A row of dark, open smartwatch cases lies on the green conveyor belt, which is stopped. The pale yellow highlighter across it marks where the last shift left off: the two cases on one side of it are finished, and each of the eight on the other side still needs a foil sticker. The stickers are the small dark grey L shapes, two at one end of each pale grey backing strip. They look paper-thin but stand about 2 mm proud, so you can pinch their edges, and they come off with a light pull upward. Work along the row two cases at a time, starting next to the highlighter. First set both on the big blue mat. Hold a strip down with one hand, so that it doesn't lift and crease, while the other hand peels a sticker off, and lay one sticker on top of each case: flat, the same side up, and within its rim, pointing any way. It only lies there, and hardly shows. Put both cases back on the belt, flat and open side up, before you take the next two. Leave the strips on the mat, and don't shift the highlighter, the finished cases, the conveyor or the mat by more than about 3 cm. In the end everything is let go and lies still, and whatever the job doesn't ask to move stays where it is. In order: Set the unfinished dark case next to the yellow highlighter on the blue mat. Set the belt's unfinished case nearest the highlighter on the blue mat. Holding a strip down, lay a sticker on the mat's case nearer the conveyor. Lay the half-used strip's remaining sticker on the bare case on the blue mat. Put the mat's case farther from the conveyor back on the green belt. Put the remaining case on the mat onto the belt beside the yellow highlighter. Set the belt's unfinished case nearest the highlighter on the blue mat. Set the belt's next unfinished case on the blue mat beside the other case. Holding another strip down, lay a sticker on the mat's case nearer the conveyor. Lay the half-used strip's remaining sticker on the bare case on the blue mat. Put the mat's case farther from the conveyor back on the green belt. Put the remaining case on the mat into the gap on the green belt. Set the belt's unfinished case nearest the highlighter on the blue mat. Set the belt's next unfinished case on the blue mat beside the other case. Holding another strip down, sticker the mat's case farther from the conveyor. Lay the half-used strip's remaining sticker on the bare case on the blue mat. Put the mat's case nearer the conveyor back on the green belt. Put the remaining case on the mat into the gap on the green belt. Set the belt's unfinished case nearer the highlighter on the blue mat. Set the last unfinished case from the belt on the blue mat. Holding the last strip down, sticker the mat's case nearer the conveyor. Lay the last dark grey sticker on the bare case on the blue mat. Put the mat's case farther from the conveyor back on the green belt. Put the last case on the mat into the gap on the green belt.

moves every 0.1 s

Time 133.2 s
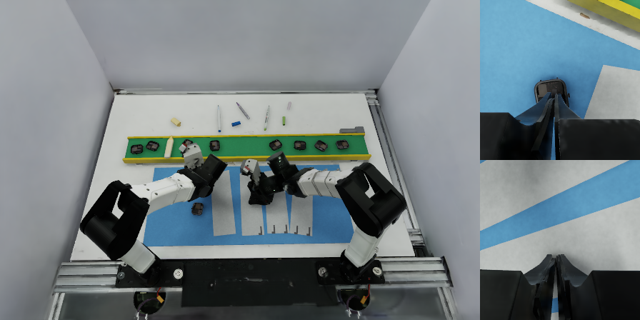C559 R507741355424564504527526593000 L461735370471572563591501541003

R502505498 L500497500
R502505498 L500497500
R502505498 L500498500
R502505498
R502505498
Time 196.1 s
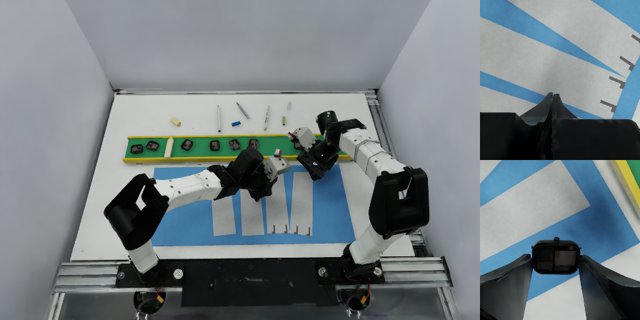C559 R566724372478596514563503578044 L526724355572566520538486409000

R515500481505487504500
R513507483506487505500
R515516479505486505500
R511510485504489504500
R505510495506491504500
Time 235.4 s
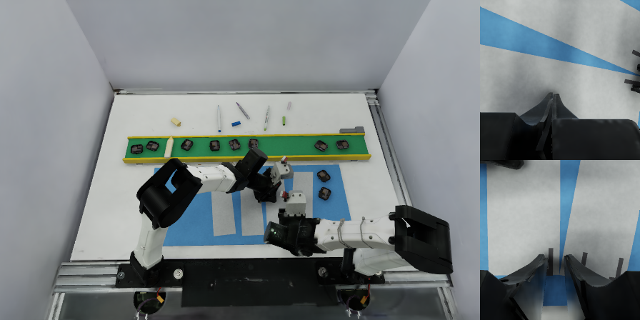C559 R540741333502572570600497501016 L532741355577564497518473405000

R496504501 L497503498
R496502501 L497503498
R497501501 L497503498
R497501500 L497503498
R498501500 L497503498
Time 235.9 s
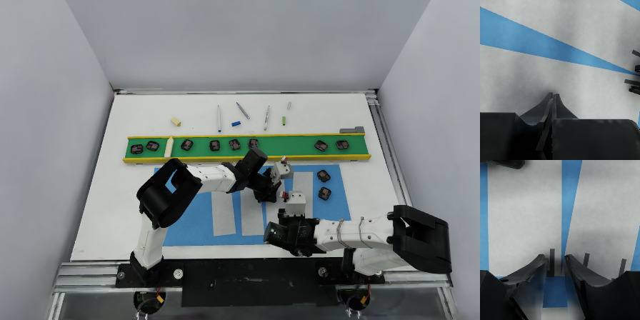C559 R540741333501572570600498501016 L532741355577564497518473405000

R498501500 L497503498
L497503498
L497503498
L497503498
L497503498
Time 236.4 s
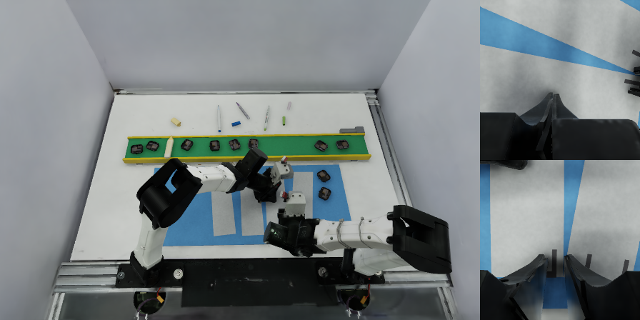C559 R539741334500571570600499501016 L532741355577564497518473405000

L497503498
L497503498
R500504500 L497503498
R500507500 L497503498
R500507500 L497503498
R500506500 L497503498
R501506499499500500484 L497503498
R501506499499500500484 L497503498
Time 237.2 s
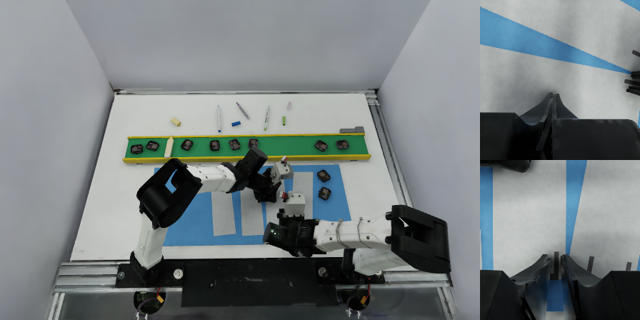C559 R539741334500570571600500501009 L532741355577564497518473405000

R502506498498500499491 L497503498
R502506498 L497503498
R502506498 L497503498
R502506497 L497503498
R502504497 L497503498
R502502497 L497503498
R502499498 L497503498
R502495498 L497503498
R502491498 L497503498
R500486498 L497503498
R501472498 L497503498
R501458499 L497503498
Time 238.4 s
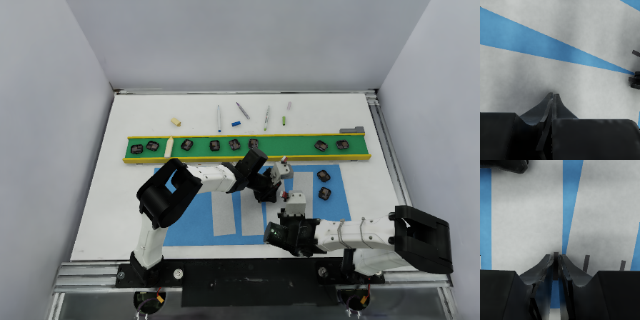C559 R539739334501570571600498501003 L532741355577564497518473405000

R506455508498498501498 L497503498
R513459515498496501498 L497503498
R525475524497494498498 L497503498
R529486529497490496498 L497503498
R526495529497487496498 L497503498
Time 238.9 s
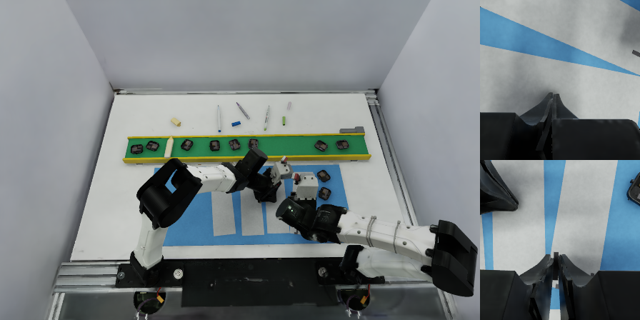C559 R547727343500570571600500499003 L532741355577564497518473405000

R523501529497484497498 L497503498
R516501531499482499498 L497503498
R513499535500481501498 L497503498
R512497537501480502498 L497503498
R511494540503480504498 L497503498
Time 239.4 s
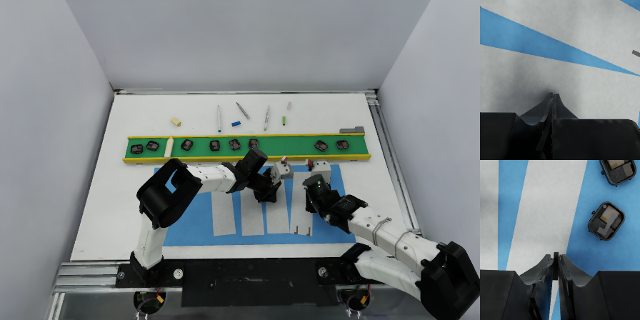C559 R560731354498574567600497506003 L532741355577564497518473405000

R510494541503479504498 L497503498
R510494541503479503498 L497503498
R510492542504479503498 L497503498
R509485546506479504498 L497503498
R509478552509480505498 L497503498
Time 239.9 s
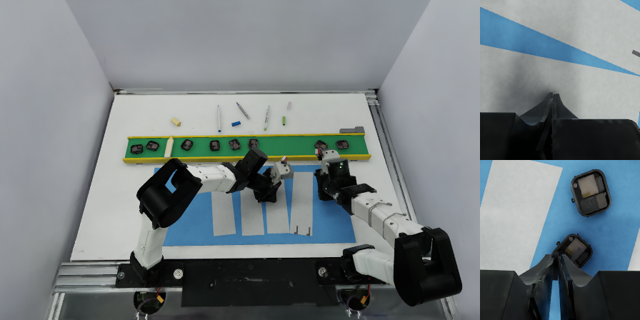C559 R571736365490579560598498518003 L532741355577564497518473405000

R508474553511481505498 L497503498
R507475548511482505498 L497503498
R503477539510484504498 L497503498
R501480534510486504498 L497503498
R500483530510488503498 L497503498
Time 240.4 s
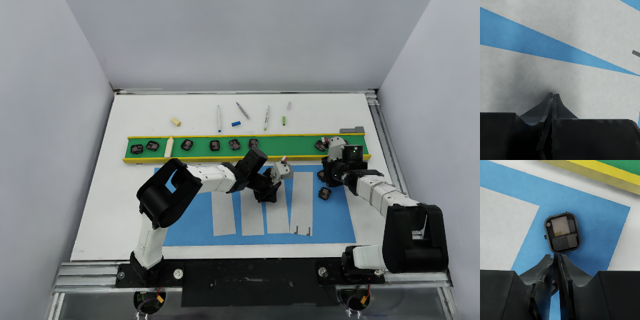C559 R576735376482578560596500529003 L532741355577564497518473405000

R500485528509490503498 L497503498
R500484526509491503498 L497503498
R498483524510493503498 L497503498
R497484522510494503498 L497503498
R496487520509495503498 L497503498
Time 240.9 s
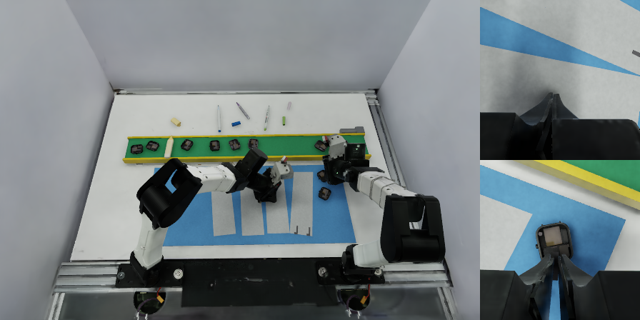C559 R577737379479577560594500533003 L532741355577564497518473405000

R496491518508495503498 L497503498
R496490515507495503498 L497503498
R496490514507495503498 L497503498
R496490512507496503498 L497503498
R496490512507496503498 L497503498
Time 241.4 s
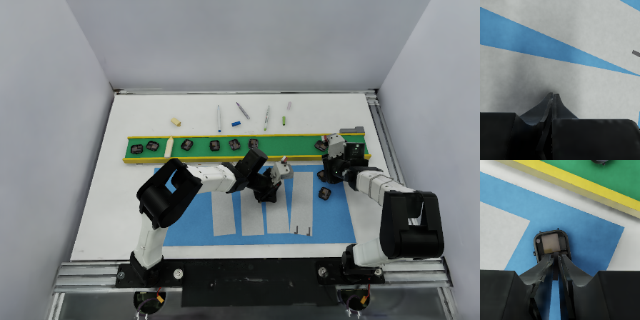C559 R577738380478576561594500534003 L532741355577564497518473405000

R496491510506496504498 L497503498
R496491509505496503498 L497503498
R496491508505496503498 L497503498
R497491508505496503498 L497503498
R497491507505496503498 L497503498
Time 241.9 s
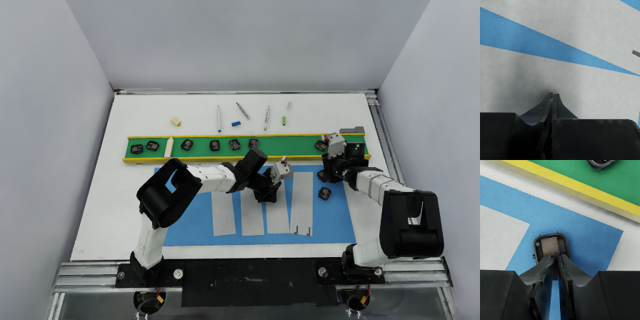C559 R577737381477575562594500535003 L532741355577564497518473405000

R497492507504497503498 L497503498
R497493505503497502498 L497503498
R497494504502498501498 L497503498
R499495503 L497503498
R500496503 L497503498
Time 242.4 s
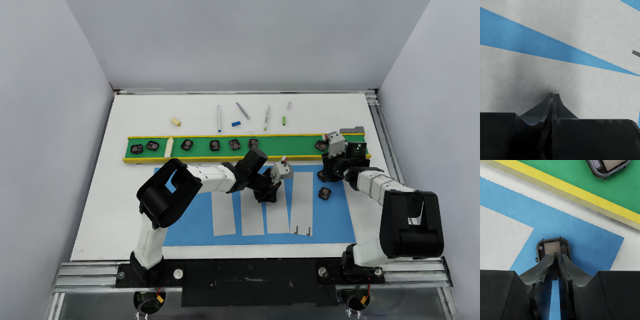C559 R576736382474573563593501538003 L532741355577564497518473405000

R501496503 L497503498
R501496503 L497503498
R501496503 L497503498
R501496503 L497503498
R501496503 L497503498
R501497502 L497503498
L497503498
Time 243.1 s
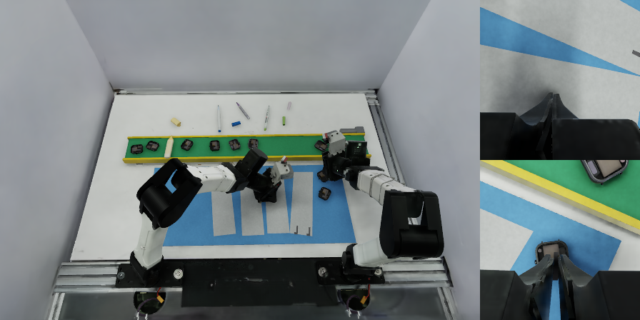C559 R576735383474573564593501538003 L532741355577564497518473405000

L497503498
L497503498
R501502499 L497503498
R500504499 L497503498
R500507499 L497503498
R500510499 L497503498
R500510499 L497503498
R500513497 L497503498
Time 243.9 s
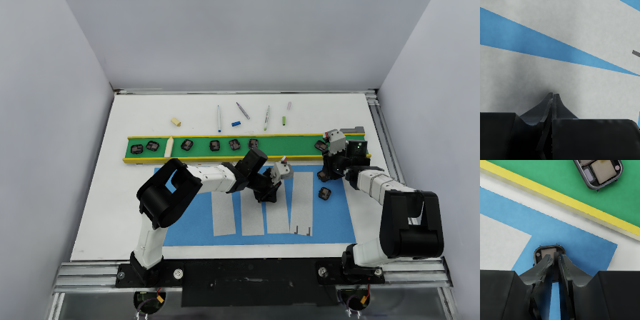C559 R576735384474571566593500538003 L532741355577564497518473405000

R500517495 L497503498
R500517493497501500498 L497503498
R500517492496501500498 L497503498
R500516491496501500498 L497503498
R500516491496501500498 L497503498
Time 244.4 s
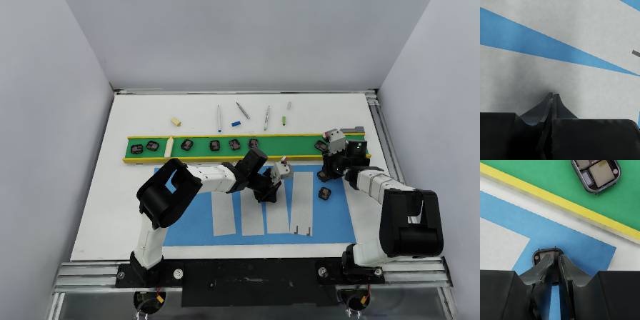C559 R576735385474570566593499538003 L532741355577564497518473405000

R500516491496501500498 L497503498
R500516491496501500498 L497503498
R500515491496501500498 L497503498
R500509495 L497503498
R500503499 L497503498
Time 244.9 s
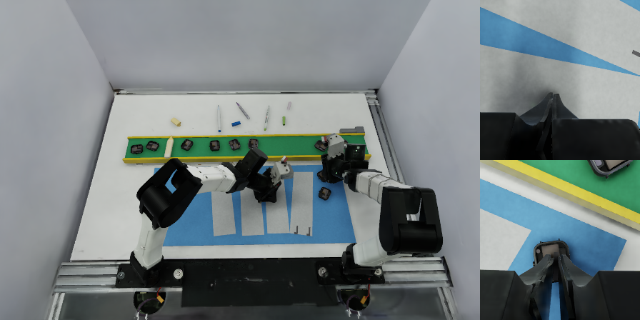C559 R576739383474573564593500537003 L532741355577564497518473405000

L497503498
L497503498
L497503498
L497503498
L497503498
R500500500500500501514 L497503498
R500500500500500501514 L497503498
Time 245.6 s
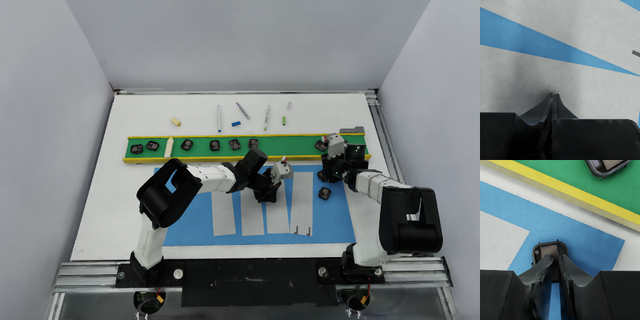C559 R577739383475572564593500537009 L532741355577564497518473405000

R500500500500499500512 L497503498
L497503498
L497503498
L497503498
L497503498
R499497500 L499499499
R499495500 L501495500
R499492500 L501480500
R499489500 L501465500
R499488500 L502461501
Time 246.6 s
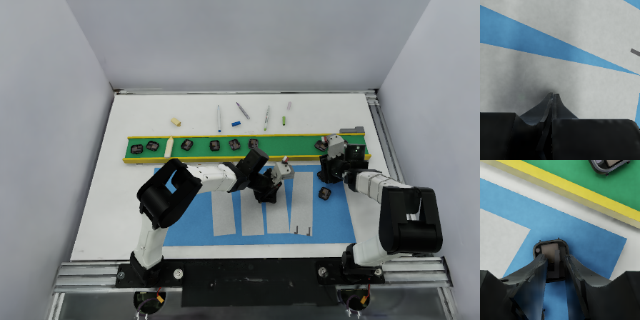C559 R577739382475573563593500537016 L531741355575566496519473406000

R498487501501497501516 L500447502
R498487501502495501516 L503432507504499495500
R498487502502494500511 L506421512506498492500
R499487503502495500529 L511425516508498489500
R498487503503491500528 L502430515512493489500
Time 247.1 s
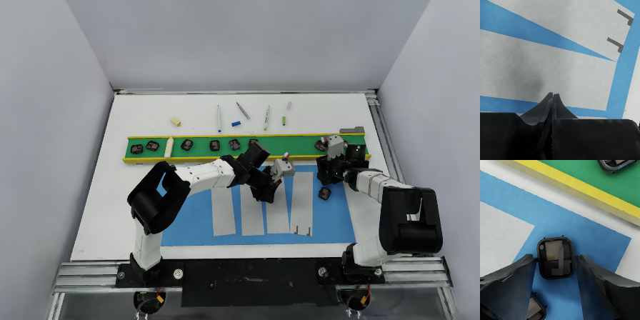C559 R576739381472574561592502540049 L528732351570571493522469407000

R497488502503487500520 L491439512514489490500
R498488502503488500500 L490448511513489491500
R497489503503490500500 L489456511514488491500
R497491502502492500500 L492464514514488491500
R497492502502493500500 L490473512514487492500
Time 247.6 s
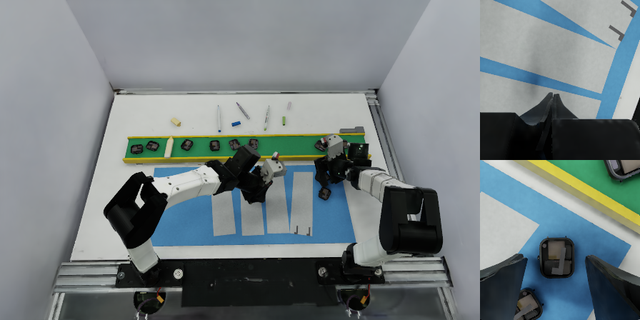C559 R575738381466573559588502548059 L519727349567574506534477409000

R498492503501495500500 L499469515513490490500
R499493503501496500500 L508467519513493488500
R499494503 L514467522513495487500
R500498500 L514471520511497487500
L513472518511498487500
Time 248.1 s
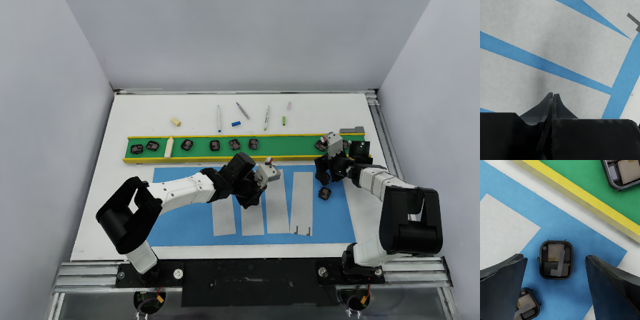C559 R575736382464572559586501552059 L515730349565575514540481410000

R500501499 L515472517510498487500
L515472518510498487500
L515471518510498487500
R500501501 L516469518510499488500
L516468517510499488500
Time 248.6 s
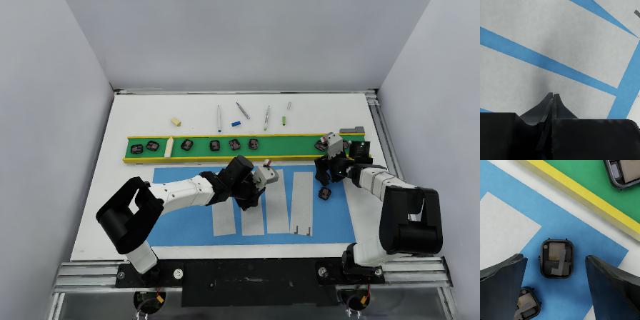C559 R575737382463572558585501552059 L514733349565574516542483411000

L517466517509499488500
L517466517509499488500
L516467516509499488500
L516467516509500488500
L515468515508500489500
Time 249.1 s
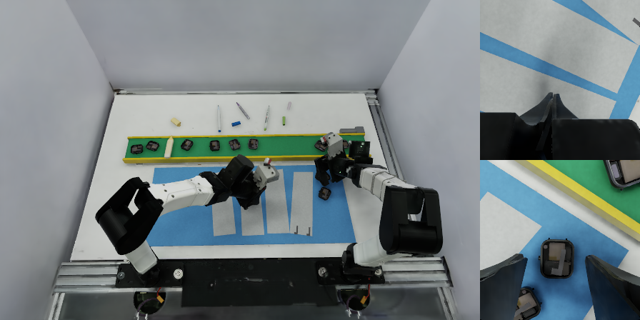C559 R575737382463572558585501552059 L516730350567571518541484410000

L512472513506500491500
L509480509504500493500
L507488506502500496500
L504493504
L502496502
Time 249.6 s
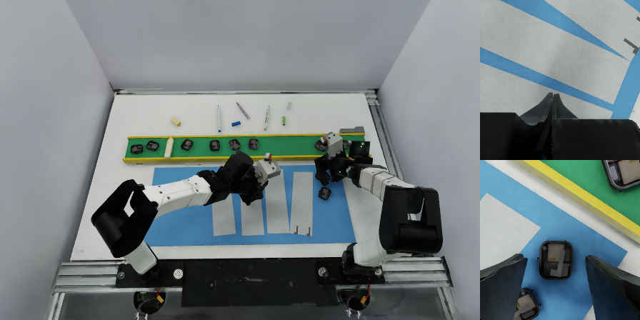C559 R575737382463572559585501552059 L519725352572566522540486410000

L501498501
hold
hold
L499502499
L499503499
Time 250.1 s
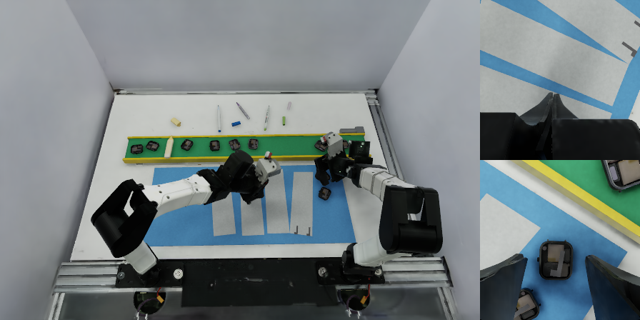C559 R575737382463572559585501552059 L519724353573565522540486409000

L498503499
L499502499
L499502499
L499502499
L499502499
R500503499 L499503499
R501504499 L499503499
R501507499 L499502499
R501509498 L499502499
R501511497 L499502500
R501513496500501500500
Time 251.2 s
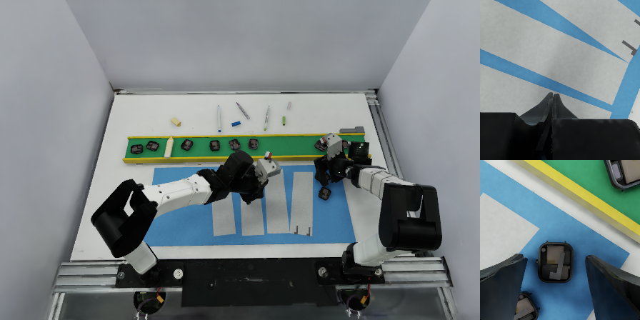C559 R575739382463572559585501552059 L519724353572566522540486410000

R501513497
R502512498
R502509499
R502507500
R502505499
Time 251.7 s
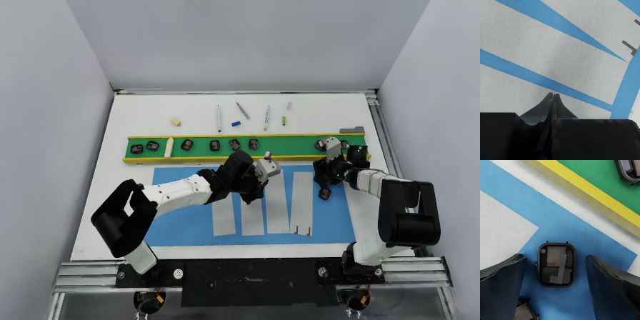C559 R575742382463572559585501552059 L519724353572566522540486410000

R502504498
R502503497499501500494
R502503497499501500494
R502503497499501500489
R502503497499501500489
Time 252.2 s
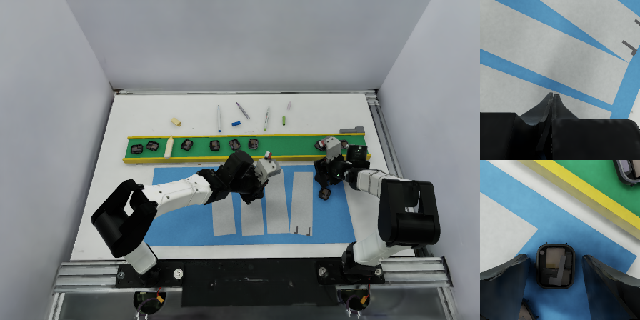C559 R575742382463572559585501552052 L519724353572566522540486410000

R501503497499501500489
R501503497499501500489
R500503496499501500489
R500503496499501500489
R500503496498500499489
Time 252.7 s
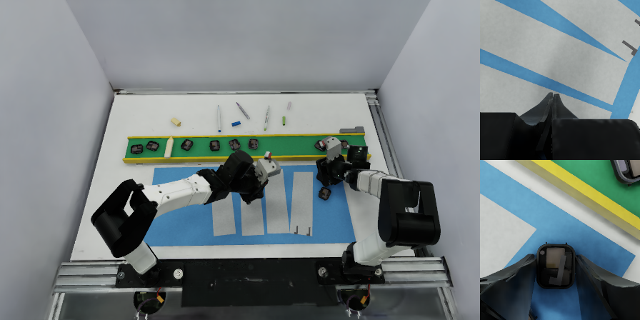C559 R575742382463571560586500552036 L519724353572566522540486410000

R500503496498500499494
R500503496498500499494
R500500497498500499494
R500496497498500499504
R500482497
R500468498
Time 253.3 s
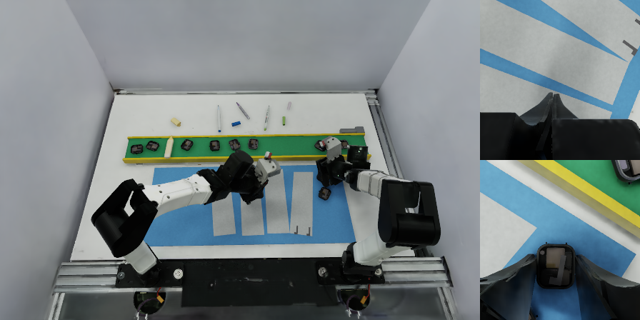C559 R575742381464572559586501551036 L519724353572566522540485410000

R494451508
R488438523
R480442536504500500500
R474454537
R472467535
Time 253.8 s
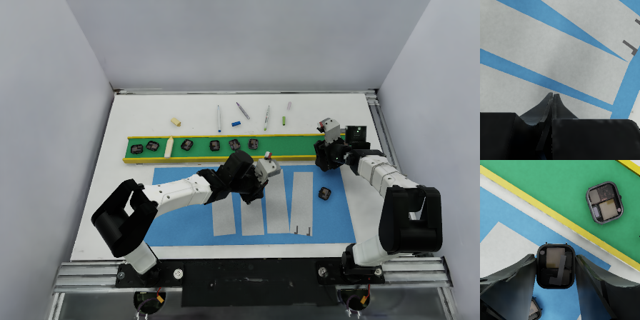C559 R572726389465572560586499551036 L519724353572566522540485410000

R480481526
R480486529
R478487534
R473485543503500501500
R470488547504499501500
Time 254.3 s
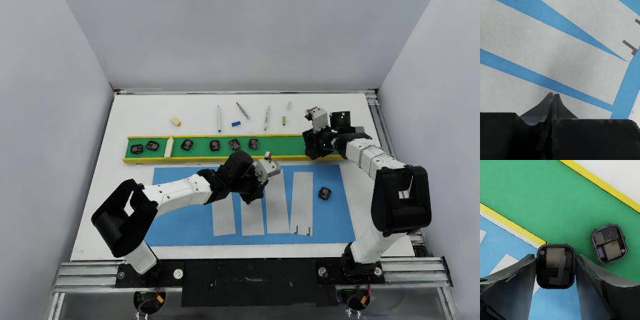C559 R563725398465575556586502551036 L519724353572566522540485410000

R472491544504500501500
R478491535505500501500
R484497526505500501500
R489499521506500502500
R491499522507500502500
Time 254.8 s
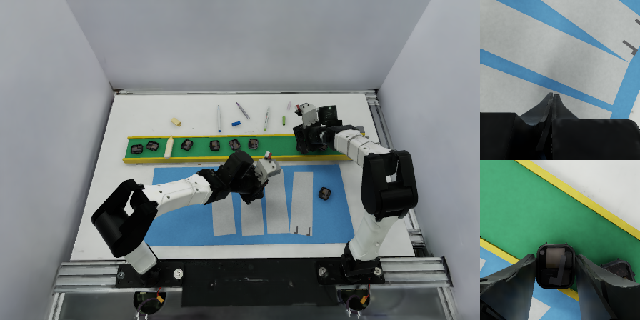C559 R557731406466577554586503551036 L519724353572566522540485410000

R491495520508500502500
R491495517508500502500
R492494515507499502500
R492498512506499501500
R492501510505499501500
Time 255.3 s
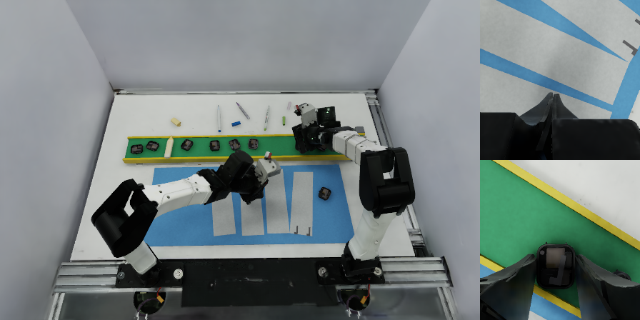C559 R557732409466575556586502550036 L519724353572566522540485410000

R492502509505499501500
R492499509505499501500
R492500509505498501500
R492502509505498501500
R492502509505498501500
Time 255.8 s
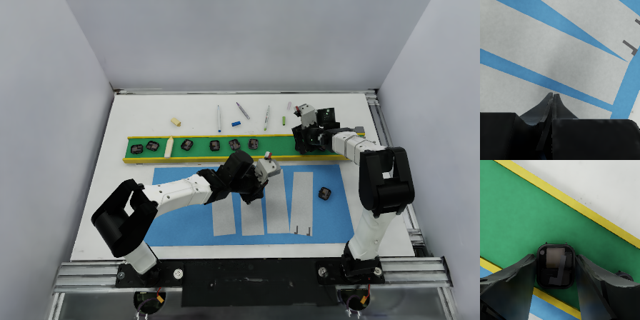C559 R557734409466575557587502550036 L519724353572566522540485410000

R492501509505498501500
R493501509505498501500
R493502509504498501500
R492501509504498501500
R492501509504498501500
R493502509504498501500
R493501509504498501500
R493501509504498501500
R492501509504498501500
R493501509504498501500
R492501509504498501500
R492501509504498501500
R496501504504498501490
R500500499504498501490
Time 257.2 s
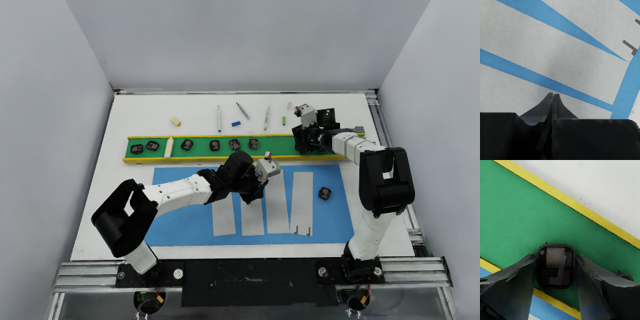C559 R557734409466574558587501550036 L519724353572566522540485410000

R500500499504498501519
R499500499503498501519
R497500499501498500516
hold
R501500502
R501500502
R501500502
R501496502
R501491502
R501475502
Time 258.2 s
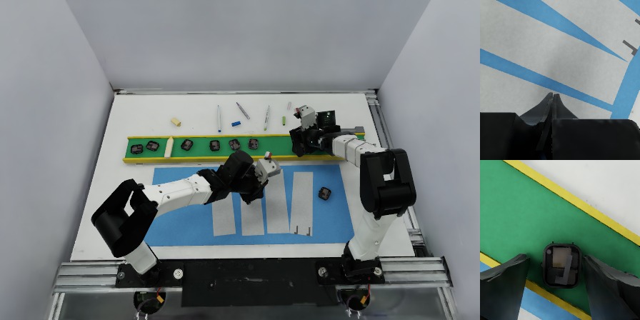C559 R556734408463573558586502551053 L519724353572566522540485410000

R501459502
R503448497501498499500
R502437494504496501500
R506443482506491502500
R509454470505487503500
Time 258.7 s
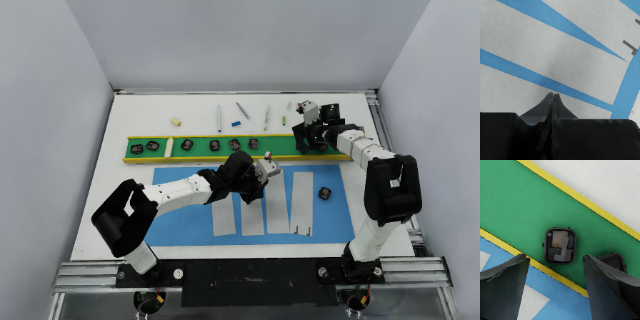C559 R558725405466575556585500552054 L519724353572566522540485410000

R509468470504487503500
R508483461502485503505
R505490458501482503505
R506490454501481504500
R507487455503480505500
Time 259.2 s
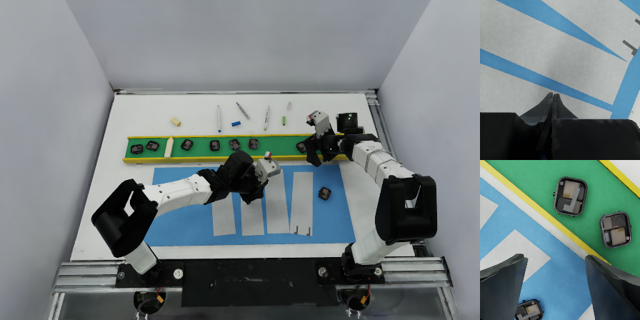C559 R565722392459576551578500562058 L519724353572566522540485410000

R507487455504480505500
R505490454504479505500
R503497455503479505500
R502502455503479505500
R502506456502480506500
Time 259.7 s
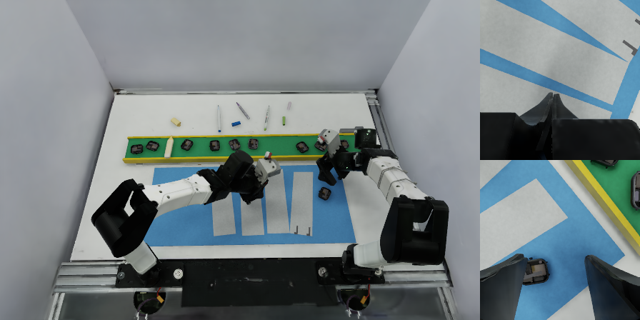C559 R572725374450576542565500576058 L519724353572566522540485410000

R498500469503484506500
R495502478503486506500
R492504484504488506500
R492508484504490506500
R494508487503492506500
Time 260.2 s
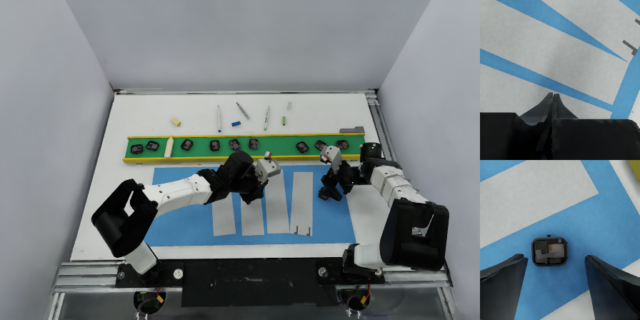C559 R574732364445577534555503583058 L519724353572566522540485410000

R493499495505494506500
R493496502506495506500
R492497504506496507500
R492498504505497507500
R492499504504497507500
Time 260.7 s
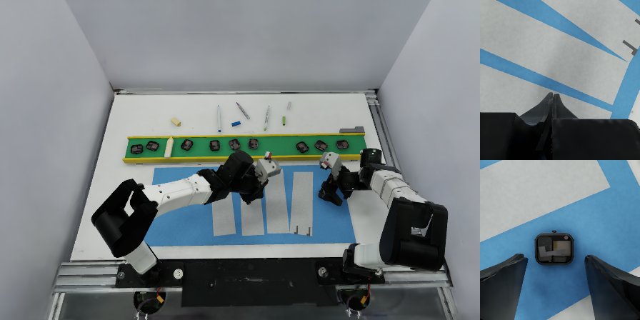C559 R575735362445576534553501585058 L519724353572566522540485410000

R492500504503497507500
R492499504503497507500
R492498503503498507500
R491497504503498506500
R491495504503498506500
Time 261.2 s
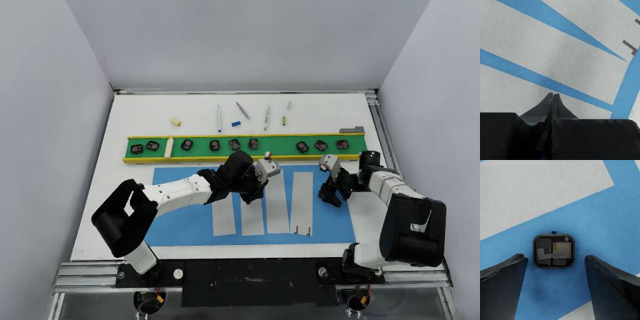C559 R575738363444576534552500585058 L519724353572566522540485410000

R491493504503498507500
R491492503502498507500
R491492502502498507500
R491492502502498507500
R491492502502498507500
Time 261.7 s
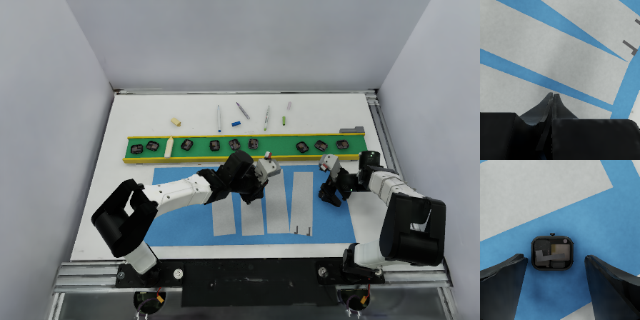C559 R575738363443575534552500585058 L519724353572566522540485410000

R492492502502498506500
R494493501501499505500
R496495501501499503500
R498496501
R500497501
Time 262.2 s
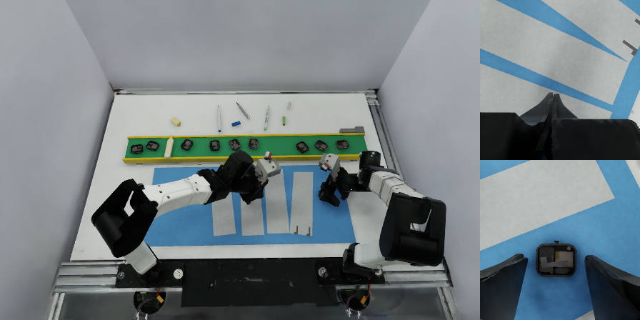C559 R573737363439571534551502586058 L519724353572566522540485410000

R501498501
R501498501
R501498502
R501498502
R501498502
R501499502
hold
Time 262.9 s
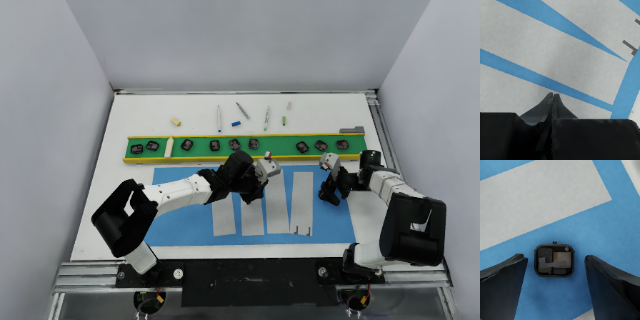C559 R573737364439571535551501586058 L519724353572566522540485410000

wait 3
R501502499
R501503499
R501506498
R501509498
R500512496
R500515496
R500519495
R500521494
R500518495
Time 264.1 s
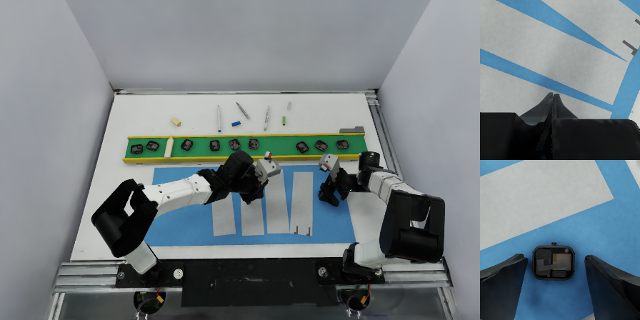C559 R573739364439571535551501586058 L519724353572566522540485410000

R501515495
R501512496
R500511495
R500511494498500500494
R500511494498500500494
